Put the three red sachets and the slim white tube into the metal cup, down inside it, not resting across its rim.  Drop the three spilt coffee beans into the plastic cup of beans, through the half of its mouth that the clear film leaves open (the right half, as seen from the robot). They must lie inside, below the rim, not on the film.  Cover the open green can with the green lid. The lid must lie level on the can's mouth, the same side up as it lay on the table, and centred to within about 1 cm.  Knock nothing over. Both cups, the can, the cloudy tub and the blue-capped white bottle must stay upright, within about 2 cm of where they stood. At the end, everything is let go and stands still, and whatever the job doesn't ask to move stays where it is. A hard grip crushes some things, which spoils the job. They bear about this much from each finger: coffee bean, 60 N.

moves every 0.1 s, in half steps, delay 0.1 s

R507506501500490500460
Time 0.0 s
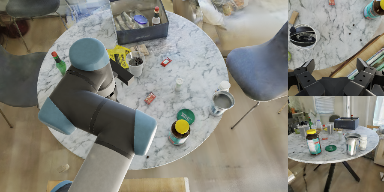C562 R472656320501600502576500435085

R516510500500480500460
R534538499498458499460
R545564498497444500464
R557590497497430500480
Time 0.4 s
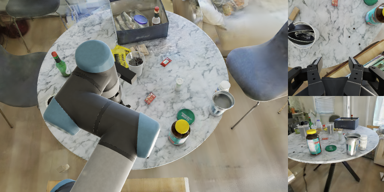C562 R475659320501600502586500448049

R559598497499428502489
R559606497499426502500
R559608497499426502500
R558608495497424500500
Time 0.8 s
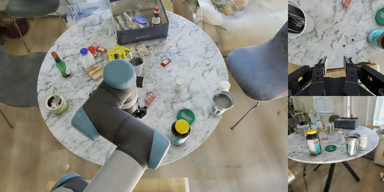C562 R486676320500600502600500492034

R558608495497426500500
R557610497497426500500
R557610497499428502500
R555610496499428502500
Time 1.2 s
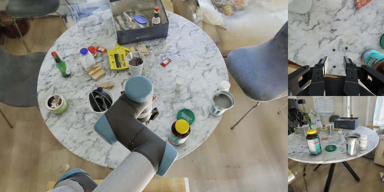C562 R497695320500600501592499538034

R553608494497430500500
R546596494497438500500
R539584496497448500500
R527560496499464502500
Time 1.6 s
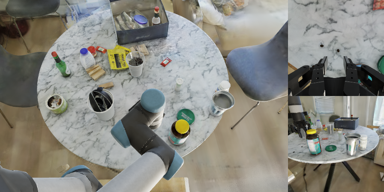C562 R507713320500600500568499573034

R517546495499474502500
R508528493500486500500
R502522494500492500500
R498512496
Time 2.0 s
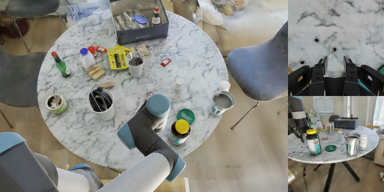C562 R511721320501600501556499583034

R498508496
R498504496
R498504496
R495504496
R497504497
R497502497
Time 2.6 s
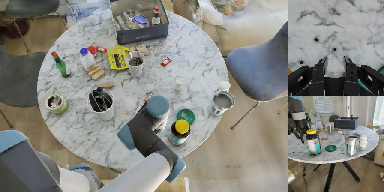C562 R511722320501600501555499583034

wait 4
R491520505
R483538512
R483548512
R491544508
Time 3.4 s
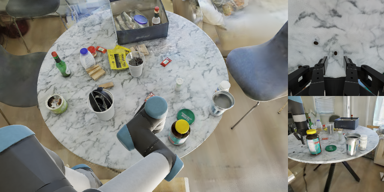C562 R509726321500600500556500583034

R497532503
R499524502
R498514499
R498510499
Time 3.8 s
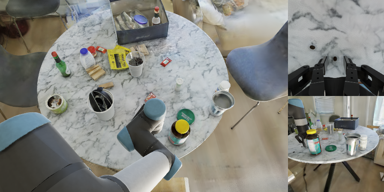C562 R508731321500600500556500583034

R498506499
hold
hold
hold
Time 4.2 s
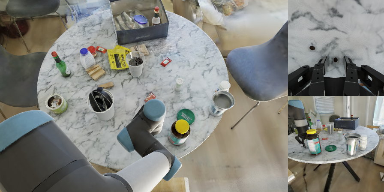C562 R508732321500600500556500583034

hold
hold
R499500502500500500466
R499500502500500500466
R500500500500500500467
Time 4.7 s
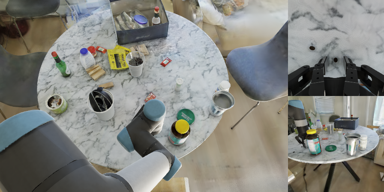C562 R508732321500600500556500583026

R502500501500500500482
R502500501500500500493
R502500501500500500493
R500500500500500500493
hold
R498488509
R498476519
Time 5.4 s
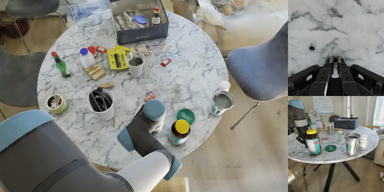C562 R508732321500600500556500583007

R493454551
R488442575
R481430606
R481428616
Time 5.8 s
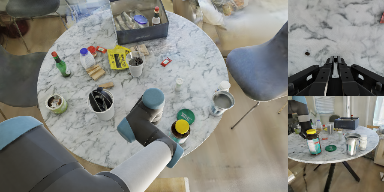C562 R507725331500600500556500583007

R479428627
R479430627
R477434628
R478436626
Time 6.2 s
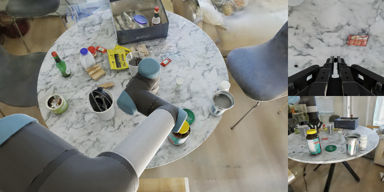C562 R503712354500600500556500583007

R478440629
R478442632
R477448633
R476452635
